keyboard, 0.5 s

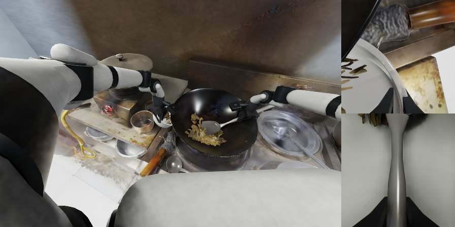R 354 543 458, -28 96 2, -11 -5 99, 16. L -68 498 419, -1 94 -34, -65 -27 -72, 7. Base. Camera 678, -2 73 68, 100 3 0

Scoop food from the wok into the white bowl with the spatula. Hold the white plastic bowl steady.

R> a3 w3 i1 x3 L> x7
